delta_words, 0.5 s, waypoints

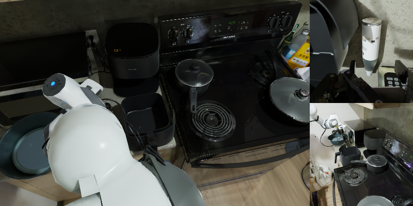R -232 718 436, 10 95 29, -97 16 -18, 69. Camera 887, 0 82 58, 100 0 0

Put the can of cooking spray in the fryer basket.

R left 16 down 5 away 14 tipnear 1 tipright 2 close 1
